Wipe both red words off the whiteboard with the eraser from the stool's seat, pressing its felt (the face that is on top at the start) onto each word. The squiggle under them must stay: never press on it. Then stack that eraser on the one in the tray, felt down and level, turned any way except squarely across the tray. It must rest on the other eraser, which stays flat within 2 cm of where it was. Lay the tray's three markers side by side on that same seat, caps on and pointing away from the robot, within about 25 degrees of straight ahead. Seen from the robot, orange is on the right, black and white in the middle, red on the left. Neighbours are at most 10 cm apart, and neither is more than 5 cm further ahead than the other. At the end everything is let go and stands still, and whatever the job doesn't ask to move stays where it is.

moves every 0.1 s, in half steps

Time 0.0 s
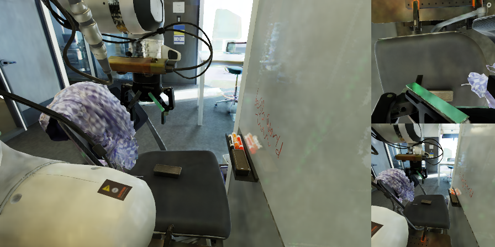C527 R474564371497599488402499519084e455471264

R521542528501498501492
R540586557501494501492
R559624581503492503494
R572648593500490503500
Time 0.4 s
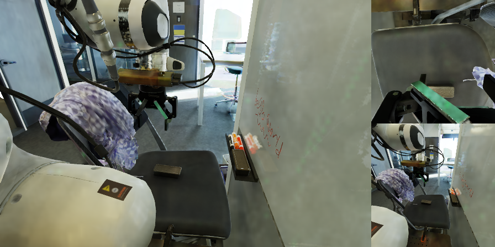C527 R477574378496600491402497517076e457469273

R580654598499490501500
R583654601499490501500
R580648604501484501500
R579644608506480503500
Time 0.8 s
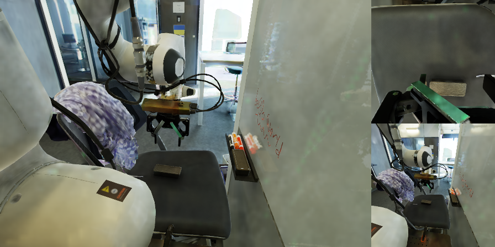C527 R487596390495600492401496512076e463468297

R571644609512466508500
R561644607519454512500
R545630595524438518500
R534598571523444514500
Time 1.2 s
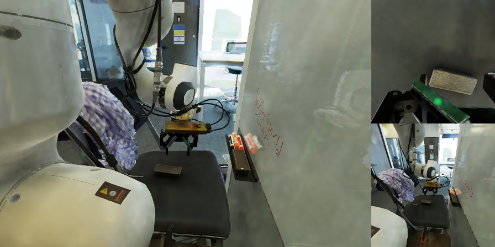C527 R494616402490599499401490488076e469473319

R523582563526438516500
R514556552524448512500
R504548548529440516500
R501534540526448513500
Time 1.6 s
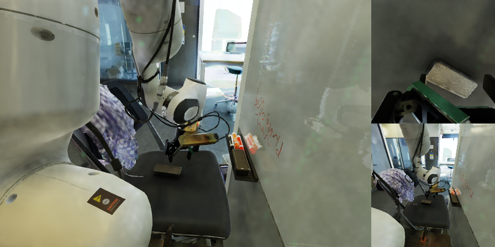C527 R495626407481598506410485459076e474479329

R497536538532438516500
R499528533527448512500
R497536535532436516500
R498528531526448513500
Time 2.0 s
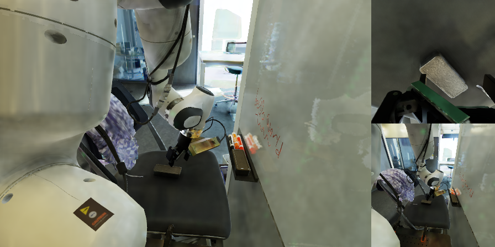C527 R494631410472595511427486433076e480482332

R494538536534432519500
R487546537540416524500
R481554540547400531500
R490542537536426526500
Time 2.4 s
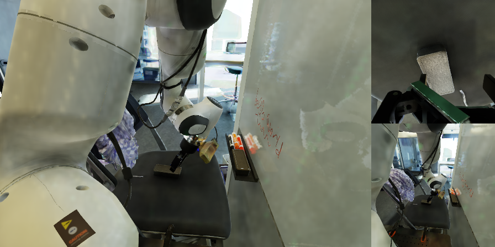C527 R491637412457590512461494408076e488488335

R498526534524458518500
R499510530514482511500
R494496524509490505500
R492490520506494506500
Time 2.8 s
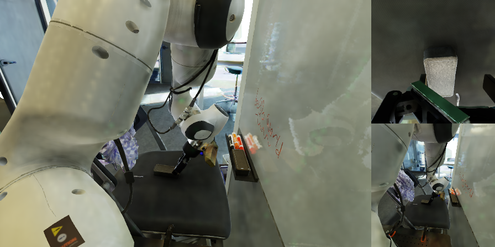C527 R491641414452587512473498404076e494493338

R496488516504496504500
R500492511
R503496506
hold
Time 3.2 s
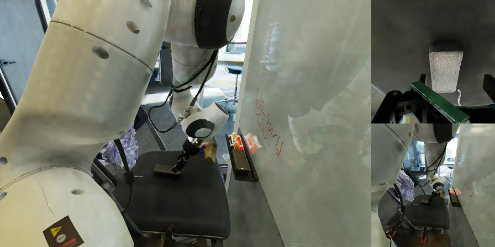C527 R491640416451586513474500403076e494493337

hold
hold
hold
hold
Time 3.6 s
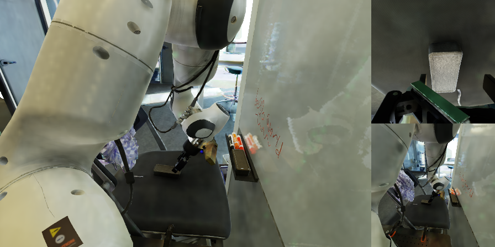C527 R491640416450586513474500403076e495493337

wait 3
R492520509500494500500
R483536517500490500500
R483538517500490500500
R482544516499490499500
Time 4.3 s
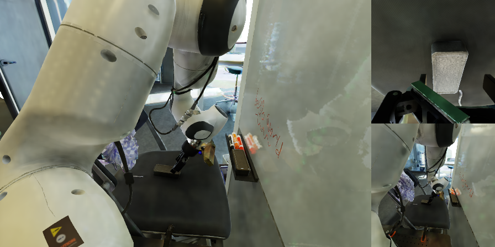C527 R489643417448585512476500403076e496496340

R485544513498490496500
R488542513500492494500
R493534510500492494500
R496530507498494493500
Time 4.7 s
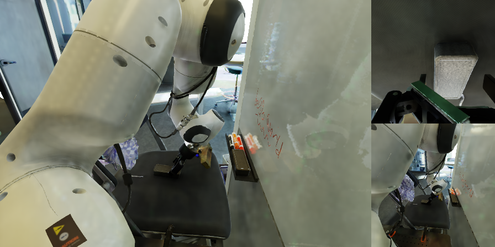C527 R486647419447584511479499402076e497499342

R499526504498496493500
R499526504500496492500
R497526503500496492500
R497526503500496492500
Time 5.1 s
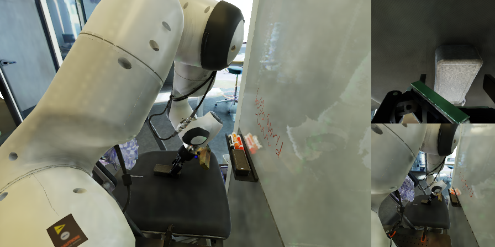C527 R484650419447584511479499402076e497501344

R497524503500498492500
R500520503500498492500
R503516503498498493500
R504510501500498494460
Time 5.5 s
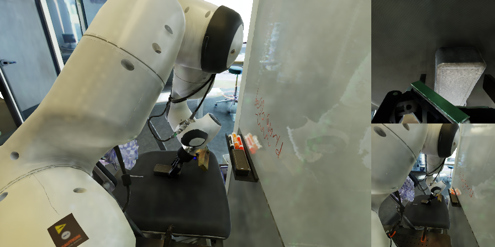C527 R484651419447584510479499402076e498502345

R506508503500498494460
R506508500500498494460
R506508500498498493460
R506508500498498493460
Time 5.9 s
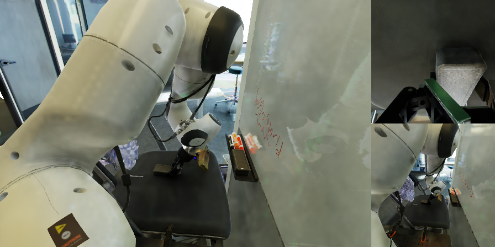C527 R484652420448585510480500402051e498503345

R504506498500498494460
R504506498498500496460
R503506497497500497460
R503504497
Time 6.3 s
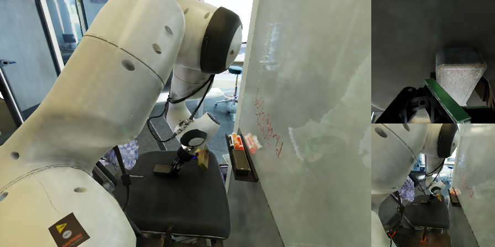C527 R484652420449585510481500402051e497503345

R503504497
R503502497
R503502497
R503502497
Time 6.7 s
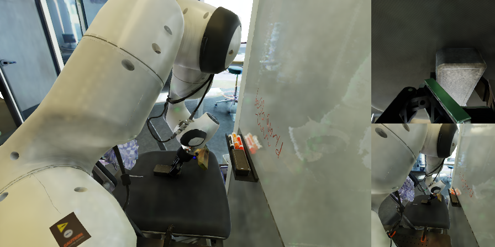C527 R484652420449586510481500402051e497503346

R503502497
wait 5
R518480490483516486490
R535458481465530473490
R547438473449542460490
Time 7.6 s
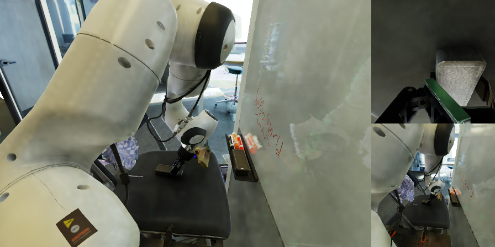C527 R487652419456590504473491404051e493501346

R551422466444548455490
R546416463442550453490
R539418462441552455490
R533424462442554456490
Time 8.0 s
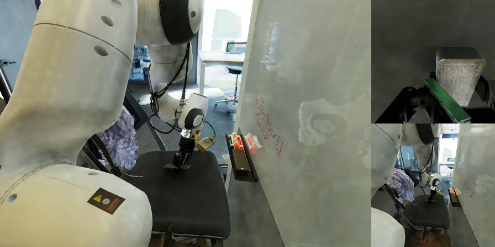C527 R497643413479596483447475419051e479495348

R532432464442554456490
R532440464441554458490
R533446465441554458490
R533456468439554456490
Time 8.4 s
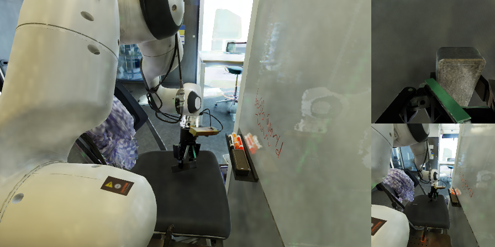C527 R502635407493592462424470442051e472494349

R533464471439554456490
R530468474439554456490
R531470477438552455490
R531472479438552455490
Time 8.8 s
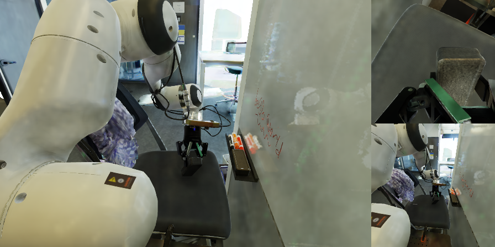C527 R510627400500575434405480478051e469505358

R529474481437552456490
R524500487447546463490
R518524492454538470490
R504552501471526484490
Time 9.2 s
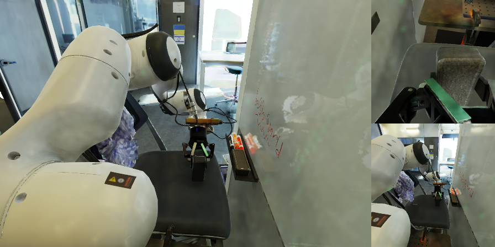C527 R516626396499555417400500501051e471522366

R493566507484516496490
R485550510493512504490
R478524512497510509490
R473504513502510510490
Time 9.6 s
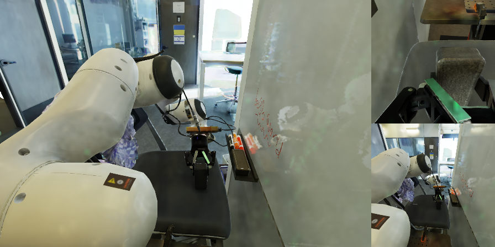C527 R518634395500550413400505503051e473533369

R473494513503510511490
R472492509503512511490
R472492506502512513490
R476496505503510511490
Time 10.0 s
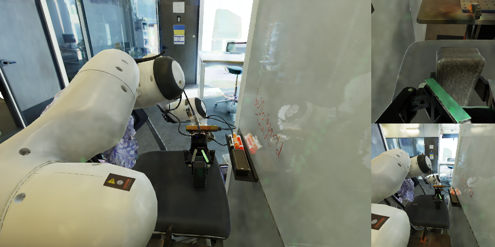C527 R516633396497551414400503506051e473534369

R483500503503506508490
R490502502500502506490
R492500500
R494500500
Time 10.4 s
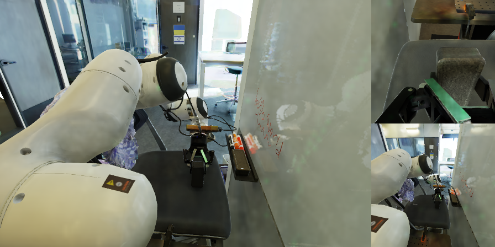C527 R515633397493551414400500508051e475534369

hold
hold
hold
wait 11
R504502501489500497490
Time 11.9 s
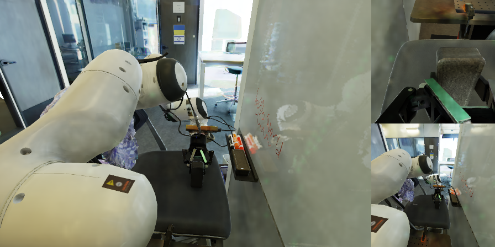C527 R514633397493550414400500508051e475535369

R503506503477500498490
R504514504479500499490
R507528507487498499490
R510532507
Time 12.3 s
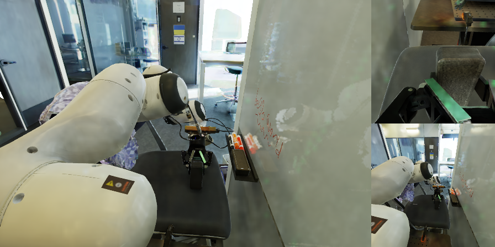C527 R513635396494542410400501507051e476544370

R509524505
R507512507
R509506505
R509506505
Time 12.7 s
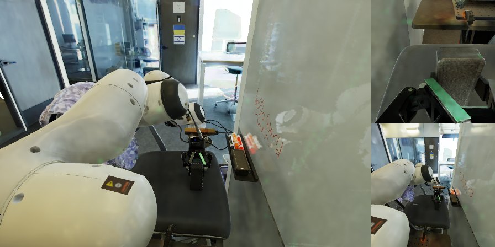C527 R514636396495541409400501506051e476548370

R509506505
R507506504503502500533
R507506504501502501533
R506506503501502501533
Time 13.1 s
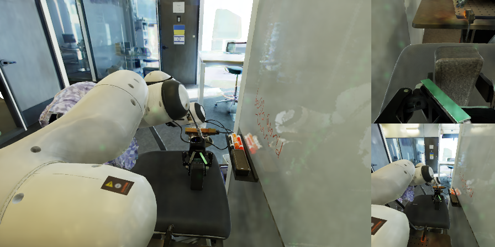C527 R514636397494542409400501507063e477548370

R503506503501502501525
R497502500500502500516
R494498500499502501507
R492496500
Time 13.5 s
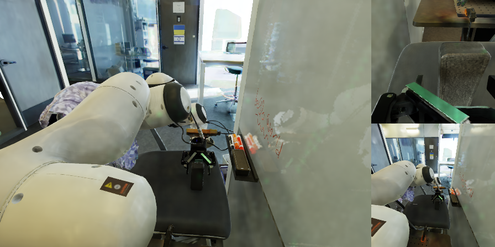C527 R515637397494542409400501507084e478550369

R494498500
hold
hold
hold
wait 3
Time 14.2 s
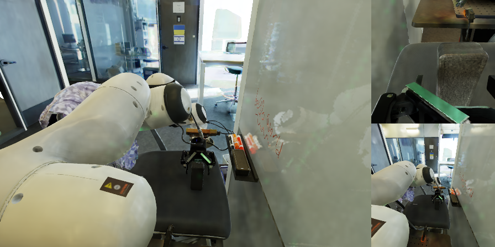C527 R515637397493541409400501508084e478550369

hold
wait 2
R501496501516500498500
R499494499525500499500
R496486493547500497500
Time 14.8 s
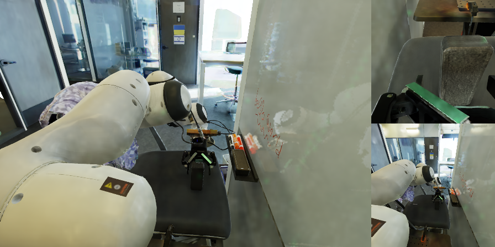C527 R517639399495548412400502507084e477545369

R487472485557502499500
R475464474552504500500
R465458453557504501500
R461470430561506503500
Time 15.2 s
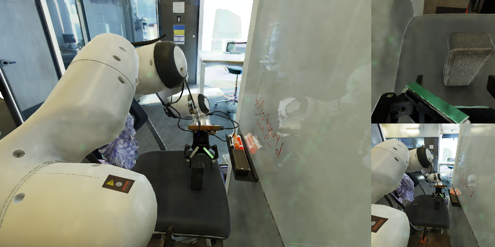C527 R519636404497568427400503506084e474525366

R463482429569504503500
R460486418572504502500
R458490408571504504500
R457498406571502504500
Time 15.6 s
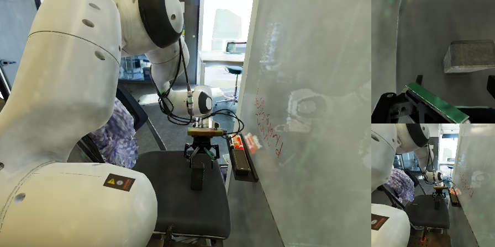C527 R519636403498591459400502509084e472498352

R458498416574498504500
R464494430575498502500
R469492437576496501500
R476492444554496501500
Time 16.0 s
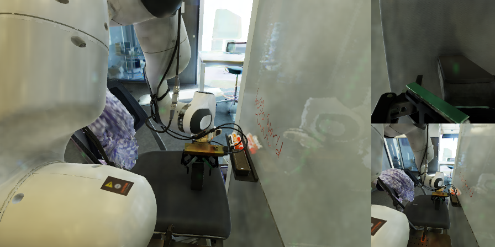C527 R516638399497600494401498511084e473486340

R483492448531496499500
R489490459514496497500
R488488472508494497500
R490490476506494497500
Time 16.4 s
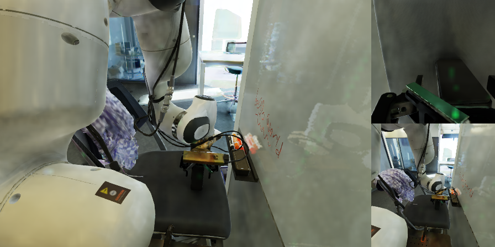C527 R515638396497600502401497511084e475484336

R491490475504494498500
R495492473504496498500
R495492473504496498500
R492492473
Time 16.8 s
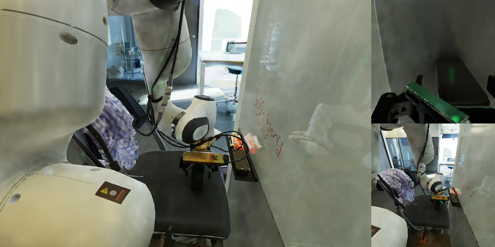C527 R515638395498600504400498510084e475483335

R492494476
R495496485
R498498493
hold
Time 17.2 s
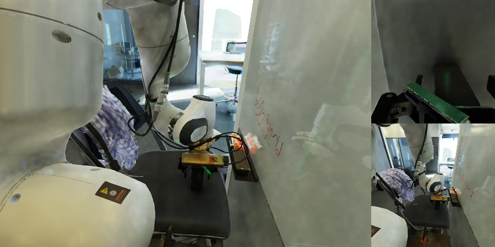C527 R513637393498600505400498509084e474481333

R503504503
R503504503
R504504501
R503504503
R503504503
R503504503
R503504503
R503504503
R503504503
R503504503
R503504503
R503504503
hold
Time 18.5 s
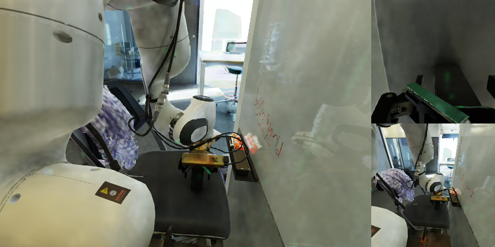C527 R514637393498600504400498509084e474482334

hold
hold
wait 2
R499498504
R497498511
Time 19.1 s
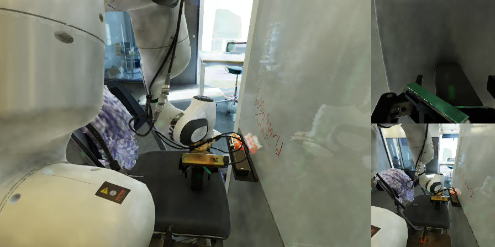C527 R514637393498600504400498509084e474482334

R497498511
R496500516
R495500517
R493502516
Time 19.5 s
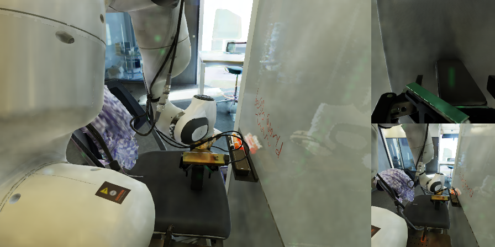C527 R515637395499600505400498509084e474482335

R489502512
R487502507
R486502503
R486500503
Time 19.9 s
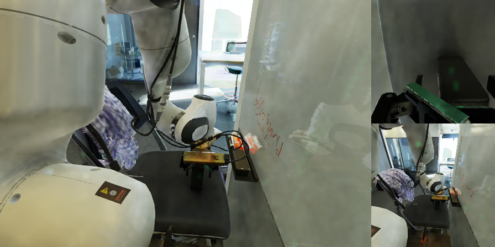C527 R515637396499600505400499508084e474483335

R486500503
R487500502
R492500500
hold
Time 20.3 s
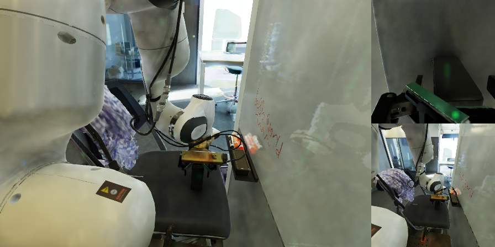C527 R513637396498600505400498509084e474483335

hold
hold
hold
hold
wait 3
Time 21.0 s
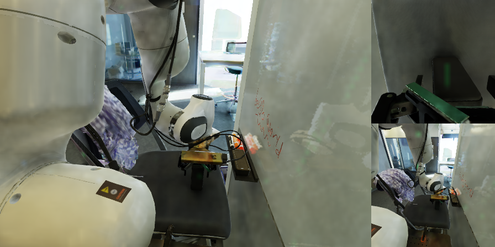C527 R513637396498600504400498509084e474483335

hold
hold
hold
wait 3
R500498500500500500460
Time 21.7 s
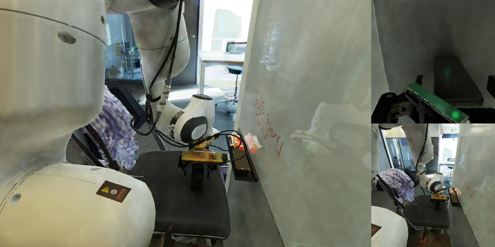C527 R513637396498600504400498509083e474483335

R500498500500500500460
R500498500500500500460
R500498500500500500460
R500498500500500500460
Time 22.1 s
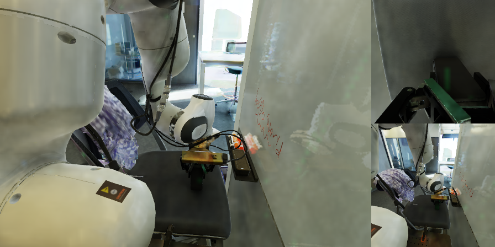C527 R514637396498600504400498509052e474483335

R500498500500500500460
R500498500500500500460
R500500500500500500460
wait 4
R500464500501502499490
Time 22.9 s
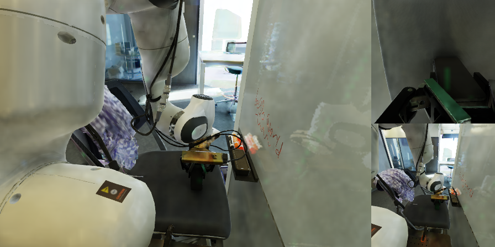C527 R514637396498600504400498509052e474482334

R503428500501506499490
R513378501506532494490
R517340502511556488490
R516328498515572487490
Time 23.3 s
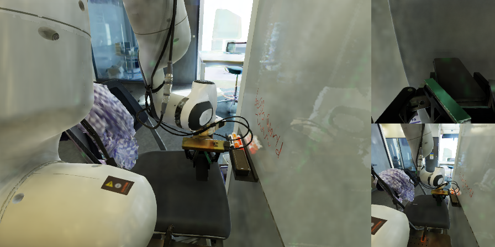C527 R519622398505600505403504525052e471477326

R498370490514558491490
R494382486515562493490
R490426485511544497490
R498418490513556493490
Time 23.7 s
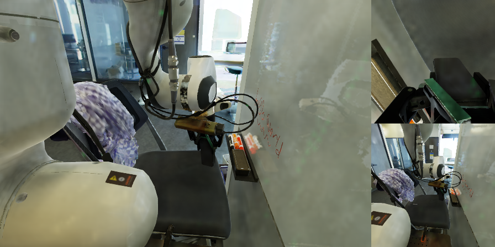C527 R522605398513599509415507553052e470470310

R504404496514568488490
R511386500515582484490
R514372502518588484490
R521364507519590483490
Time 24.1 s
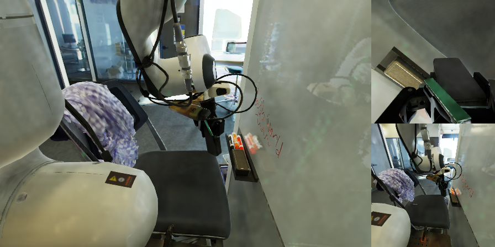C527 R525592397523597508439508579052e470468300

R530362506518590481490
R543364505517586483490
R552370506514580483490
R565384504511562486490
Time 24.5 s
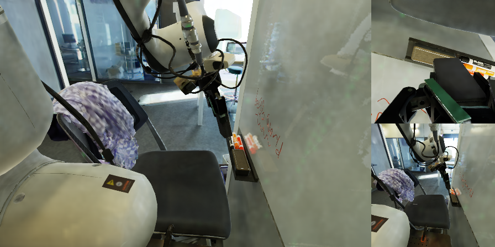C527 R533569397536593502486504599052e468468292

R572398505508548488490
R578410505507536493490
R581418505506530494490
R554448510503518497490
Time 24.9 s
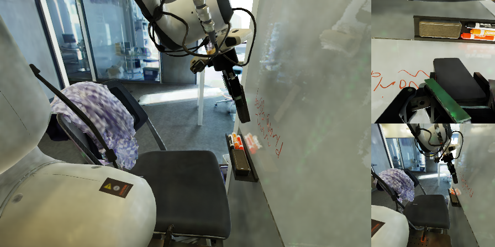C527 R546553394541591498507499600052e467468291

R529476516500510500490
R505502521
R494512524
R491514521
